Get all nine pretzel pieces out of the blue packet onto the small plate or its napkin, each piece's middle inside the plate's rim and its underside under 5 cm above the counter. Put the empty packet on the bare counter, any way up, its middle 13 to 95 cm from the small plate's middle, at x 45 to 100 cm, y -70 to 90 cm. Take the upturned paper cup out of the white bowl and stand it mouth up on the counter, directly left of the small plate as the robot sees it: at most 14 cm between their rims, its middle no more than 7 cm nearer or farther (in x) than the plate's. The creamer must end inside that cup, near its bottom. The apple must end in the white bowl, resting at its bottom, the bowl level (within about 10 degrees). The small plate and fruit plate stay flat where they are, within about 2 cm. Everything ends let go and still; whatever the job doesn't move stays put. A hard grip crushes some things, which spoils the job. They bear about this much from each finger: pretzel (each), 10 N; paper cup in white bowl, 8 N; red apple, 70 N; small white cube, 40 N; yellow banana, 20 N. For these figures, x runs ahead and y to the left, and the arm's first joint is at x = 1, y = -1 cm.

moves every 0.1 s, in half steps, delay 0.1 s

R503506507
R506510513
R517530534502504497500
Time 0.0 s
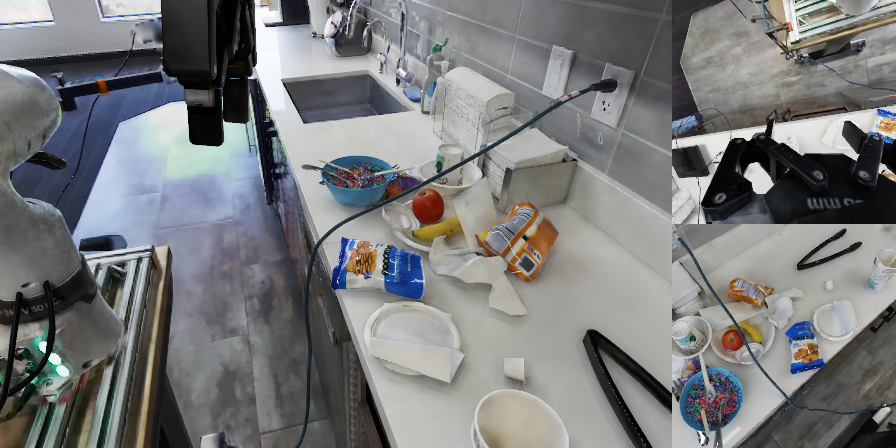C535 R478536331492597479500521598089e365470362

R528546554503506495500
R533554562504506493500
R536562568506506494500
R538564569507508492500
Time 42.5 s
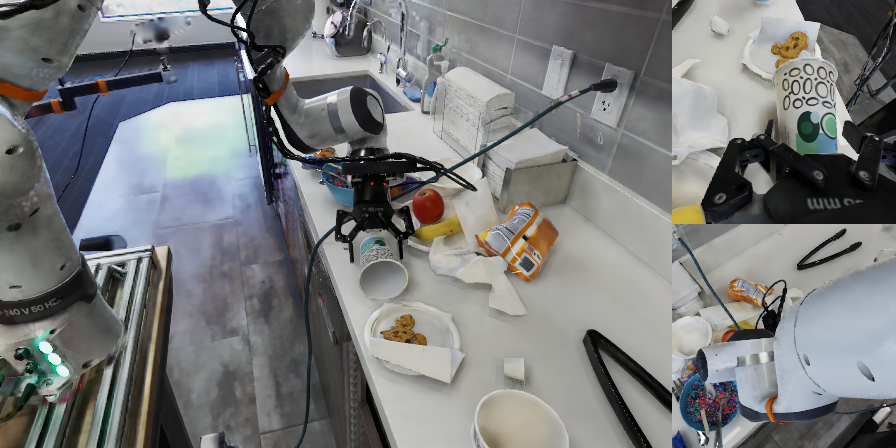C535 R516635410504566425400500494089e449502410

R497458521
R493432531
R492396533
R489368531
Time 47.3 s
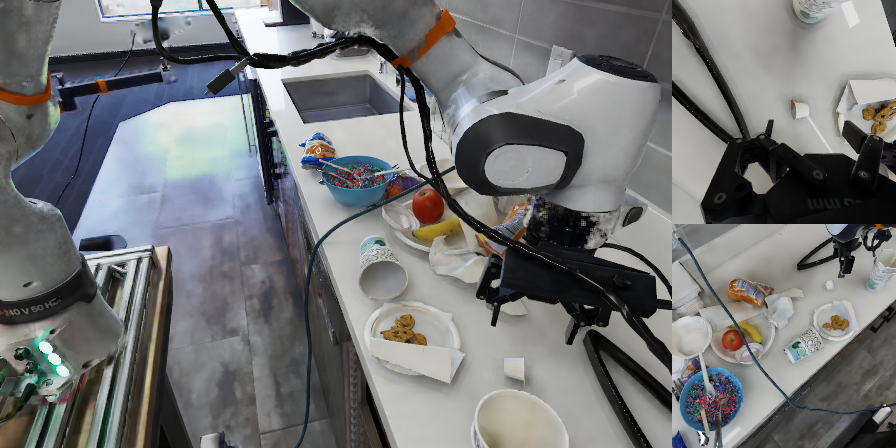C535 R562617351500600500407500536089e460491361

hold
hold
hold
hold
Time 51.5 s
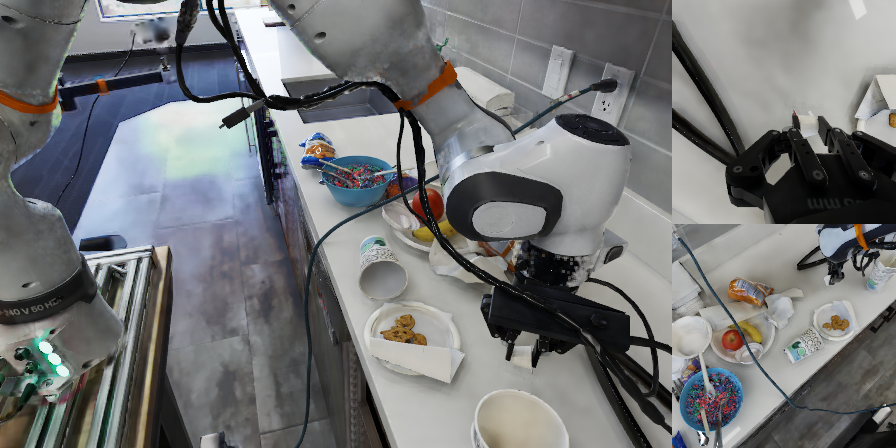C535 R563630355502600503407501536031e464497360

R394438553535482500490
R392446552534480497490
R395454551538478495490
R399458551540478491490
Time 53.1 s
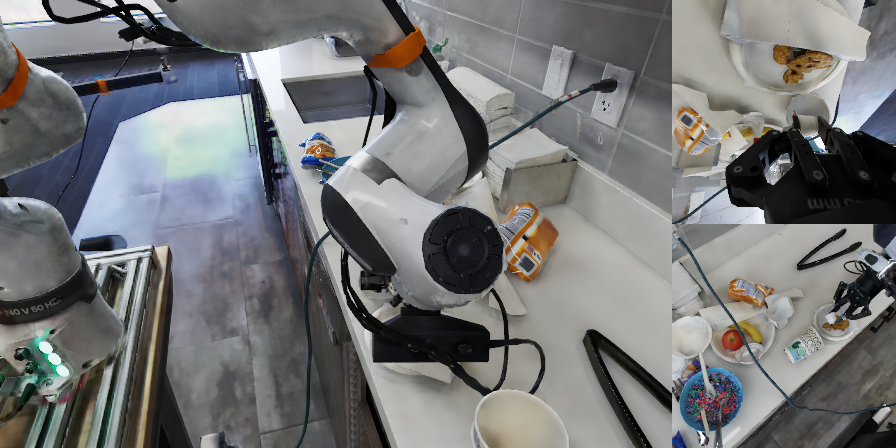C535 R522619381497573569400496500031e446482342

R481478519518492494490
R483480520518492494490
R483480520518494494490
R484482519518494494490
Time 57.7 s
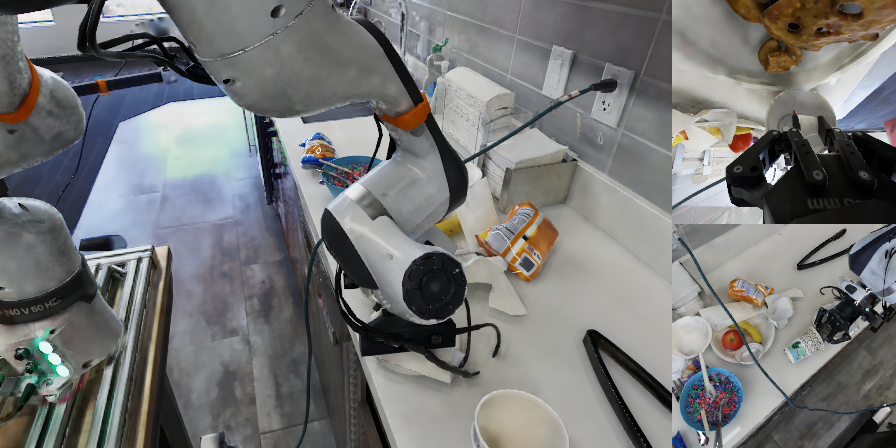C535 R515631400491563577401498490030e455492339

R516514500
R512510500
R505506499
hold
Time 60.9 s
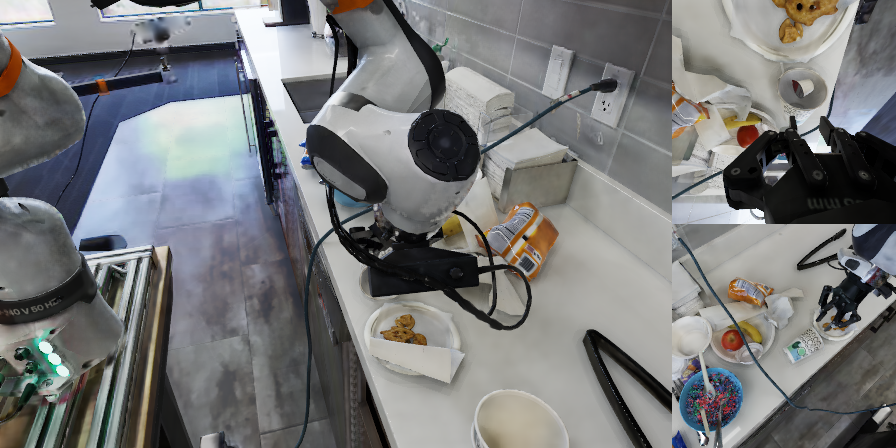C535 R518613395494581559401500490037e440476351

R498508496
R498506499
R498504499
hold
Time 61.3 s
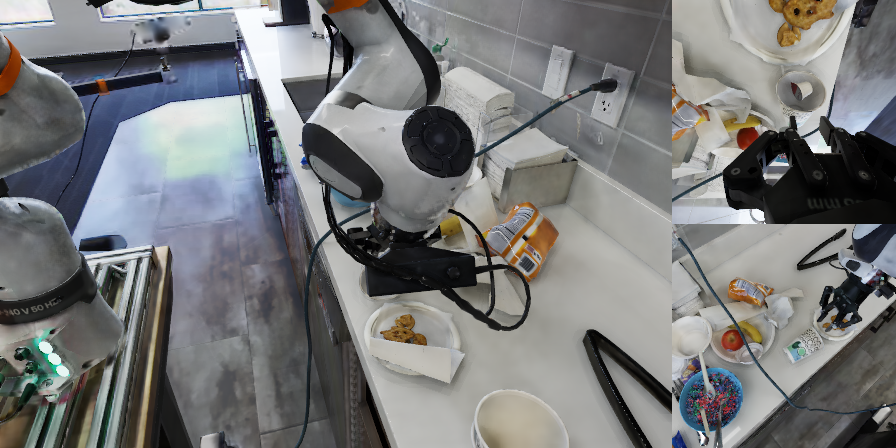C535 R518613394495582558400500490037e439475352

hold
hold
hold
hold
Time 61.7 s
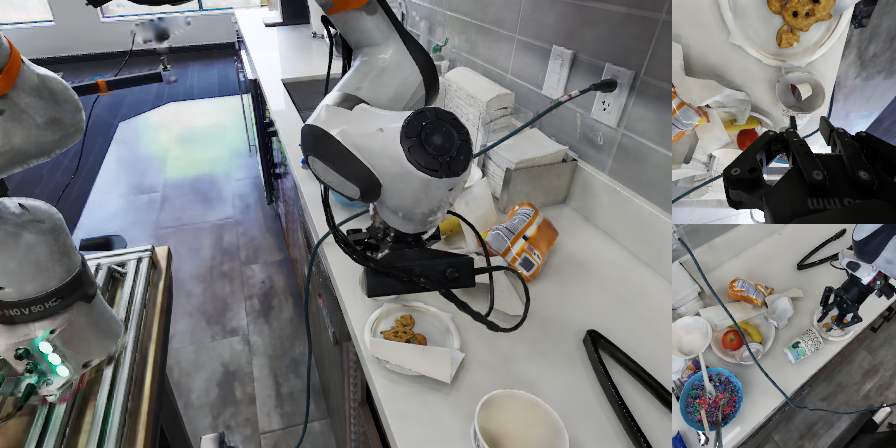C535 R518614394495582557400500491037e439475352

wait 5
R504514509502502501540
R505528519502502501540
R509542528502502501540
R509554536502502501539
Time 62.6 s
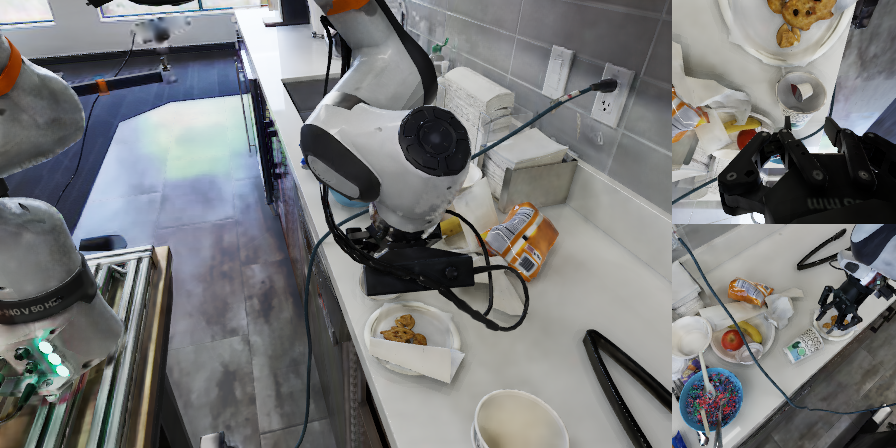C535 R518614395495582557400500491054e440475352

R510560538503504502530
R510562538503504502521
R510560538503502502512
R511556537
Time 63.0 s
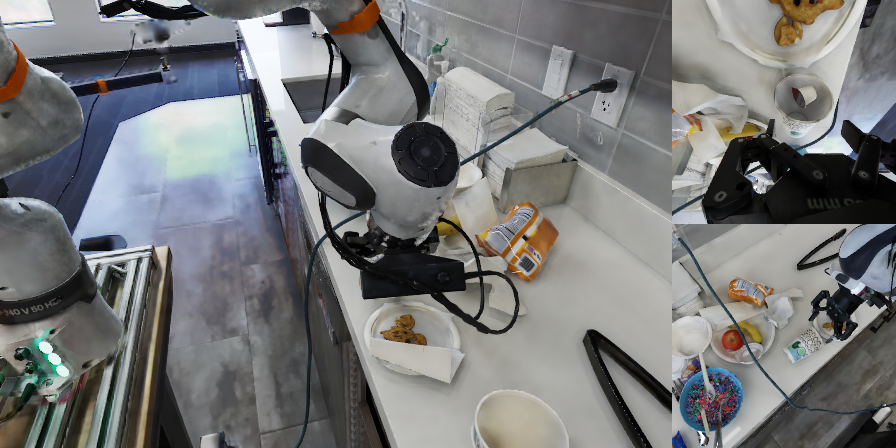C535 R517621399496583556400500492088e444478352

R514544532
R515538530506502501500
R515532525507502500500
R513528524505502499500
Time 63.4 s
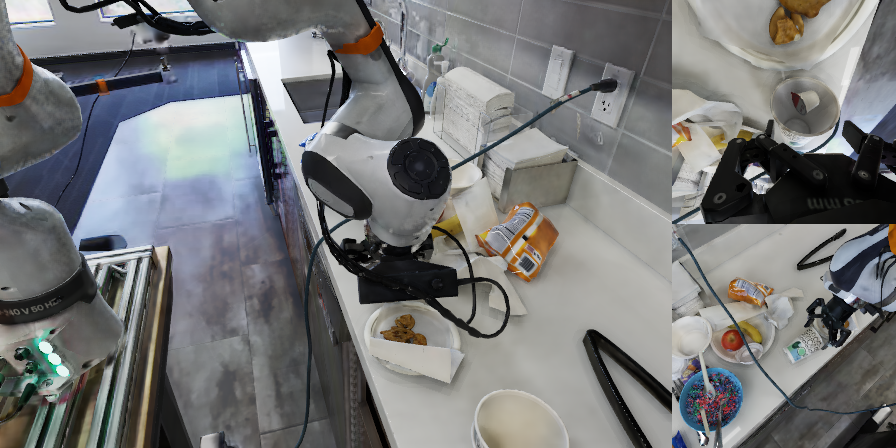C535 R517627403495583555400499492089e448482351

R512526523
R511524525505498499500
R511524525505498499500
R511524525505498499500
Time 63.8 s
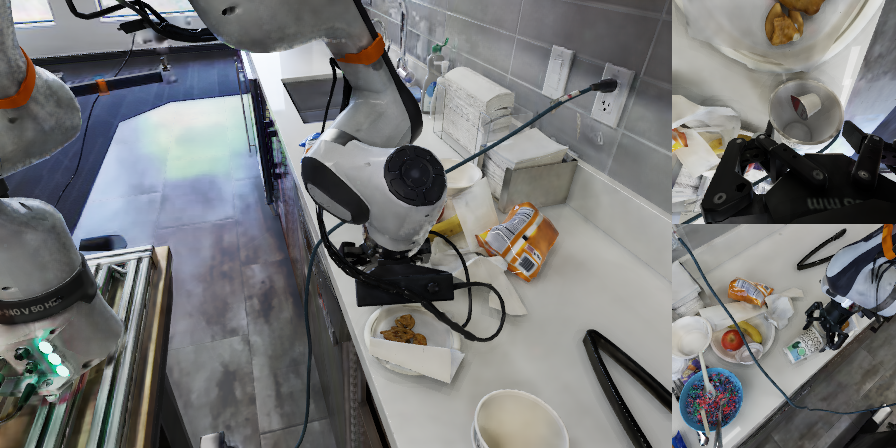C535 R516630404495583555400499493089e450483351

R513520522507498497500
R512516519507498497500
R513512517507498497500
R514510515507498497500
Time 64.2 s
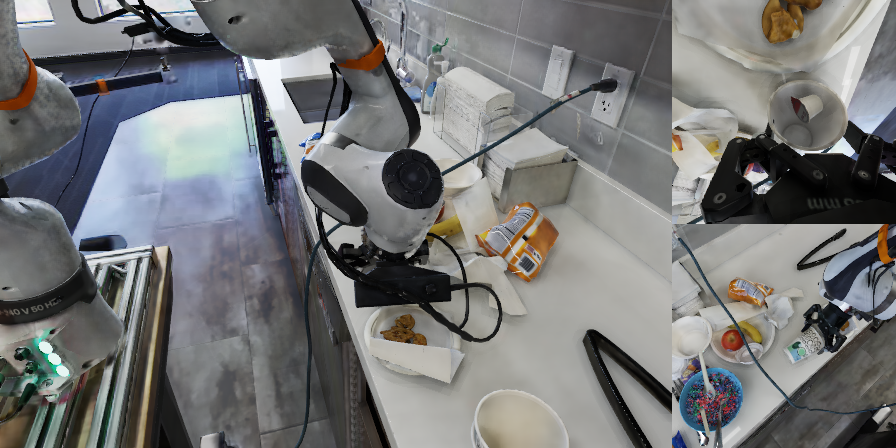C535 R516632405495583555400499493089e452485351

R515508514507498497500
R515508514507498497500
R512508512505498499500
R508506507
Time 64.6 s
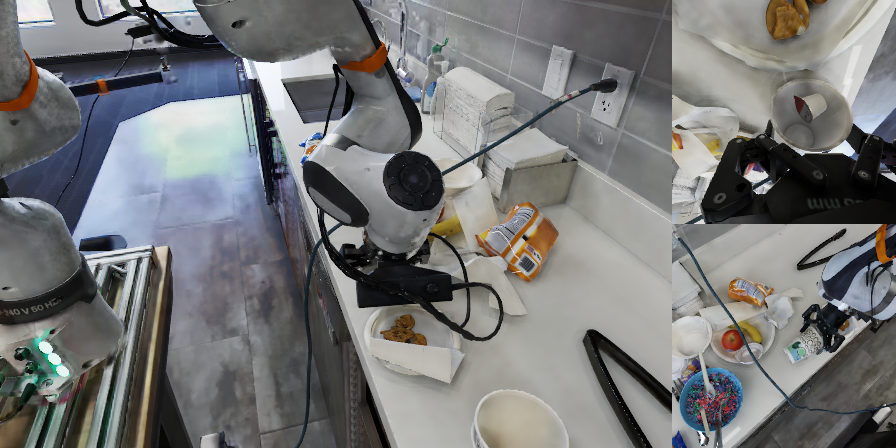C535 R517632406496583556400500493089e453485351

R505504503
hold
hold
R498496496
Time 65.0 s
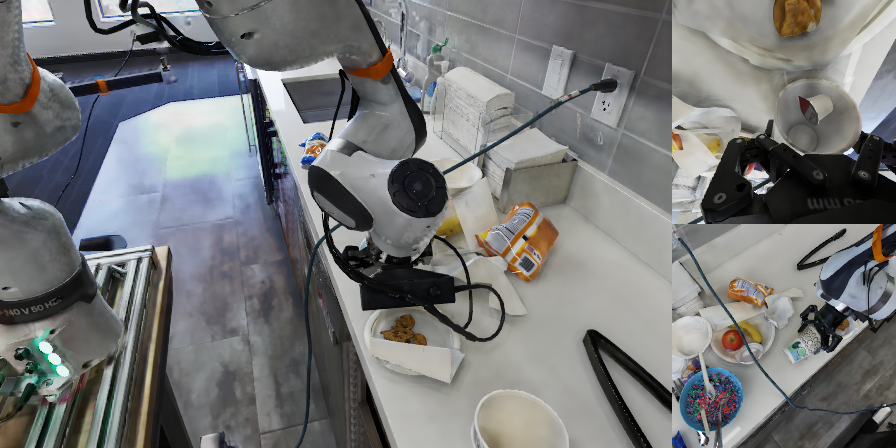C535 R518633408496582557400500493089e454487350

R498496496
R497496498
R497496498
R496498500
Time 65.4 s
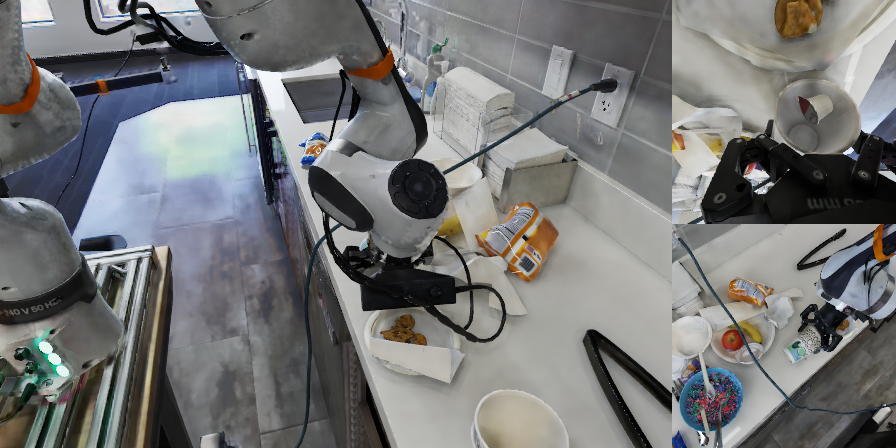C535 R518633407496582558400500493089e454487349

R494498499
R495498497
R495498497500500500486
R495496497500500500486
R495496497500500500490
R494498499
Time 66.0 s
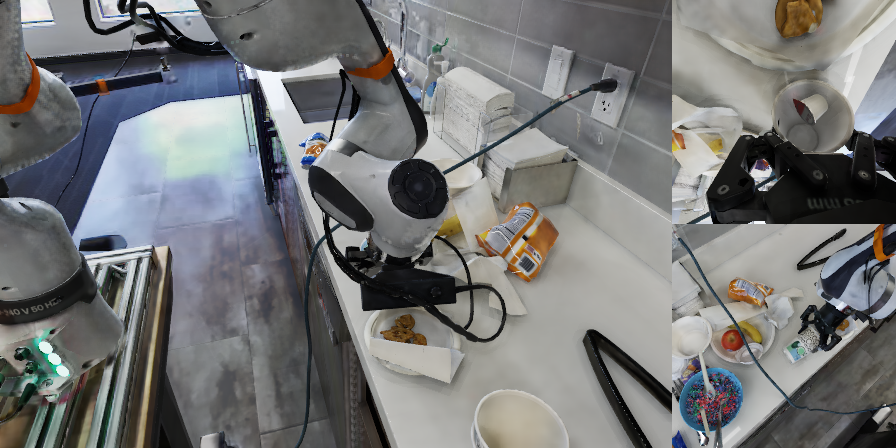C535 R518633407496582558400500493076e454487349

R494498499
R496498500
R498492499
R498488499
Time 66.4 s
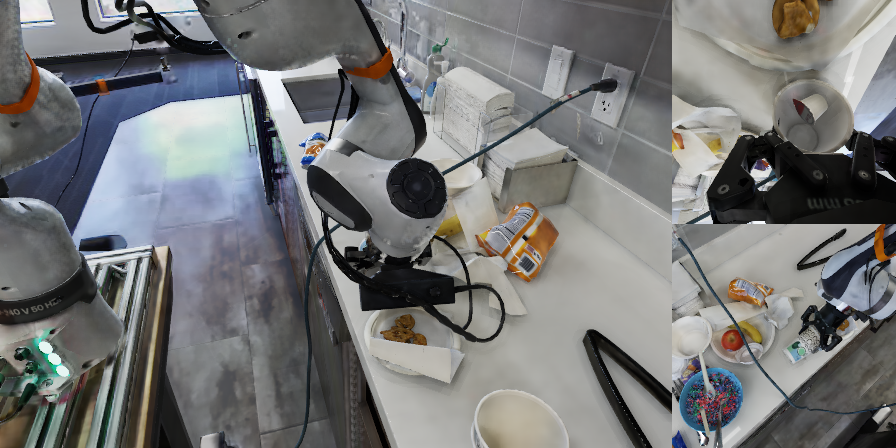C535 R518633407496582558400500493076e454487349

R500478500493500500500
R502468501484500500500
R502462501469500500500
R502462501456502499500
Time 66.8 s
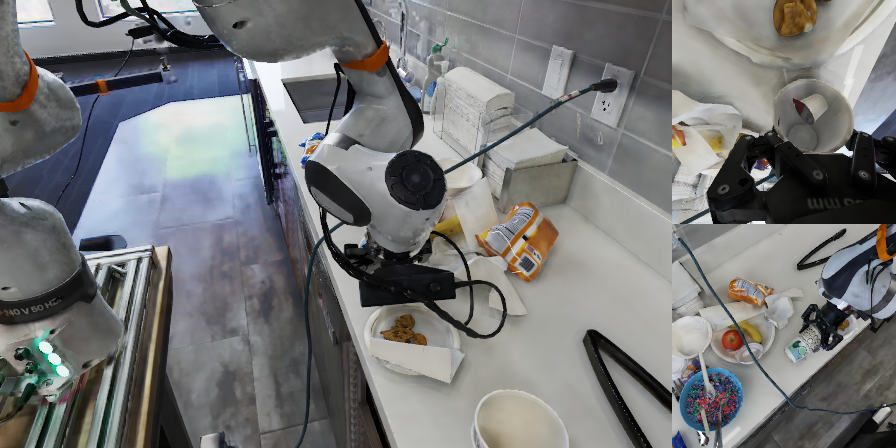C535 R518631407496583555400501492076e452485351

R502462501447502499500
R503464502442504495500
R503466502441504493500
R506470501441504493500
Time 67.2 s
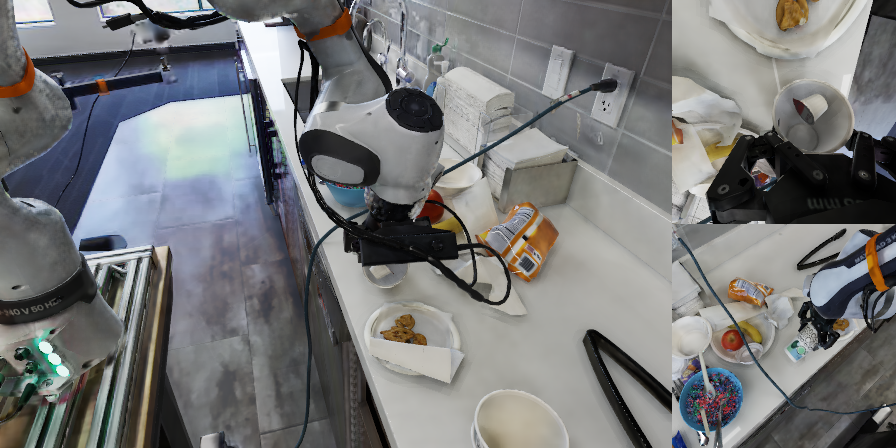C535 R517626407495594534400498491076e446479363

R506474501442504491500
R508478502444506492500
R504482505445506495500
R506484506444506496500
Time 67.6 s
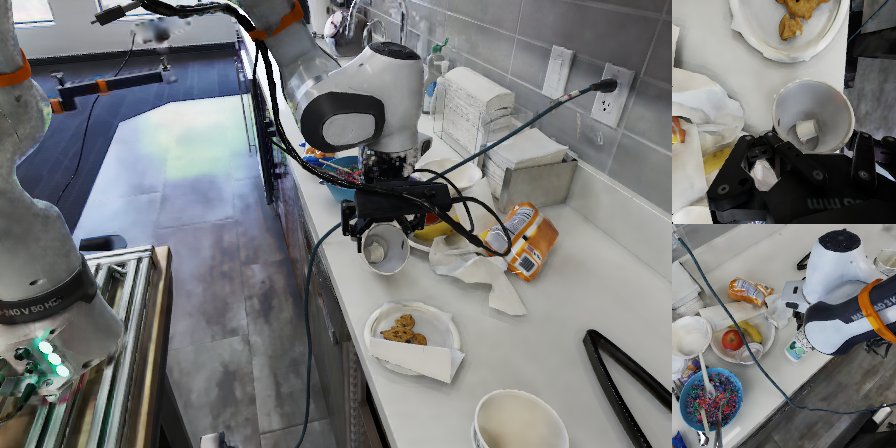C535 R517623408499600506400500490076e440476373

R514484508442506495500
R519488511443506494500
R522492513441504493500
R526500515441504493500
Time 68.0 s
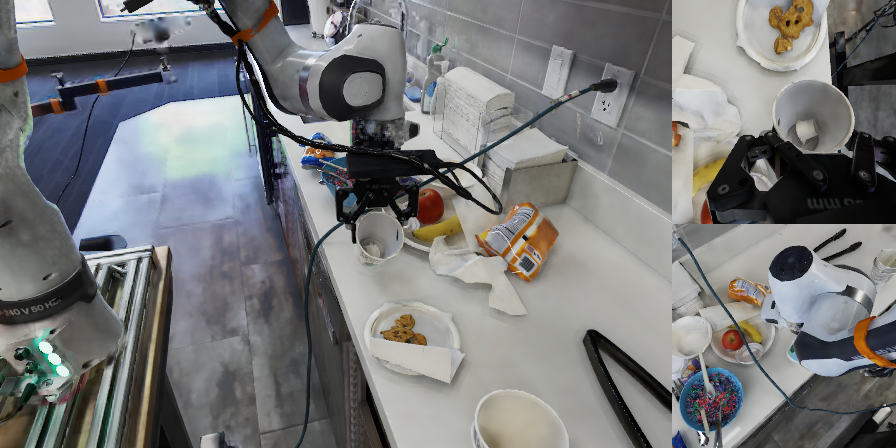C535 R515619409500598479400498491076e438476381

R527508516441504493500
R530514520440504492500
R532518521440504492500
R532520524438502491500
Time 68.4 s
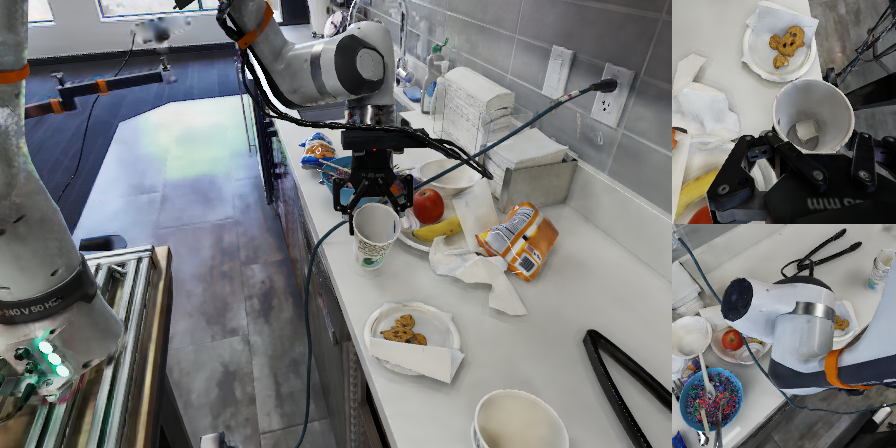C535 R514617410502588453400497492076e440480390

R534524525445502490500
R533528522452502490500
R534526518461502491500
R533526511471502490500
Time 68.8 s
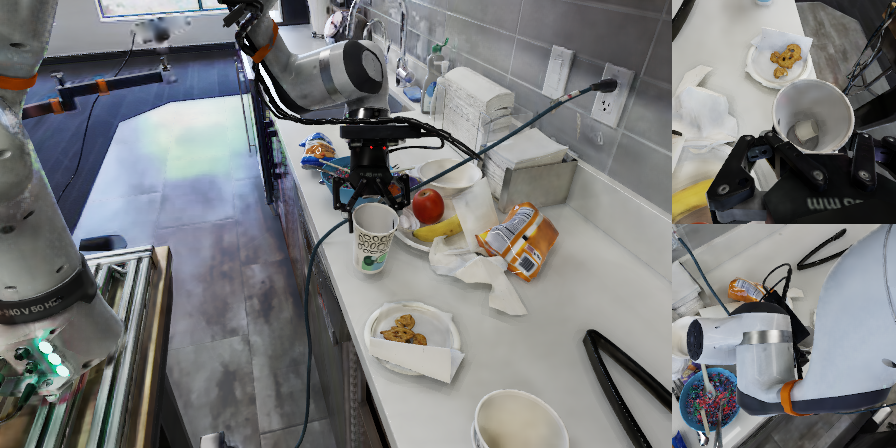C535 R514619413502575434400496492076e444488400

R533526508479502492500
R529524506484502492500
R525518506486500492500
R522512506489500491500
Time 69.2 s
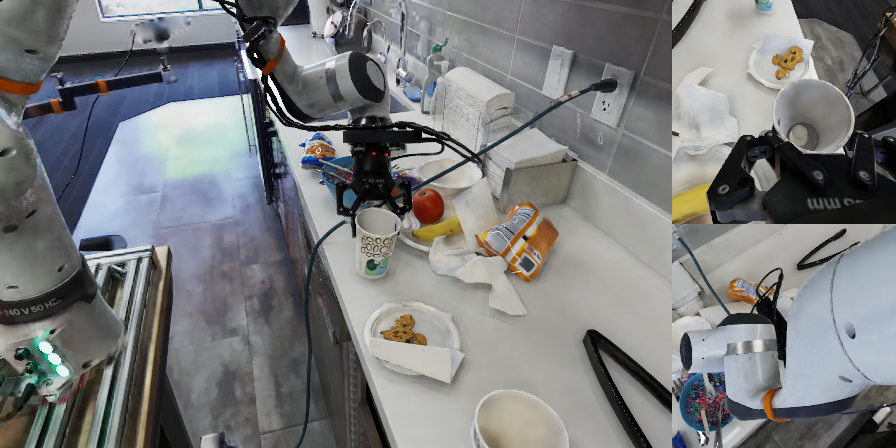C535 R516622414502570428400496493076e447494405

R519508507491500492500
R517506506492500490500
R519506504491500492500
R517506503491500492500
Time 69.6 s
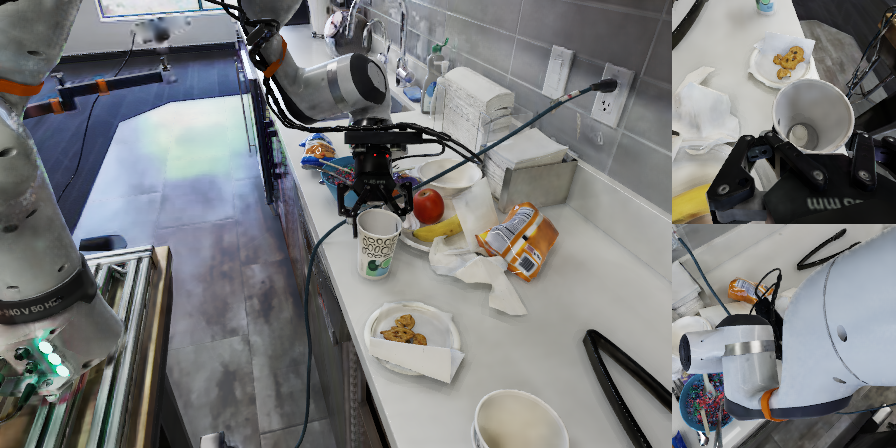C535 R517622414503569428400496493076e447495406

R514508504492500493500
R510508503496500495500
R505504503
R504504500
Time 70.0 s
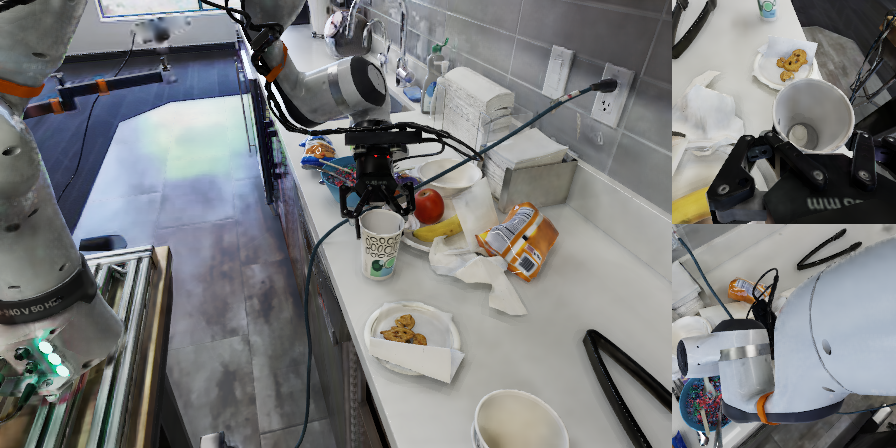C535 R518623414505566425400499493076e447497408

R503502499
hold
hold
hold
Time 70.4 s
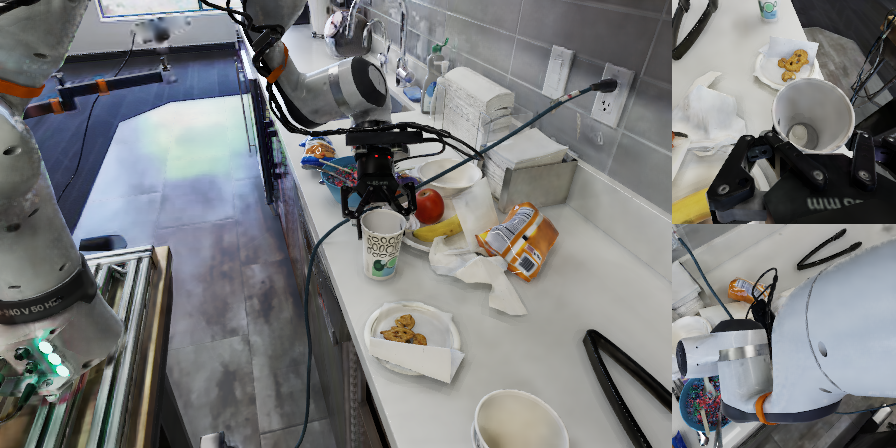C535 R519623414505566425400500493076e447498408

hold
R500502500502500501513
R500502500502500501513
R500502500502500501510
hold
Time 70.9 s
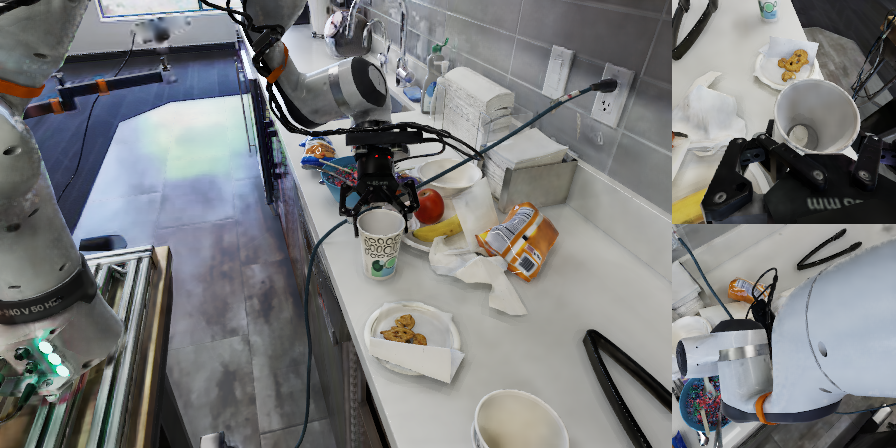C535 R519623414505566425400500493089e447498408

R499500502
R499500502
R496502507
R493502512
R490500532
R487498548
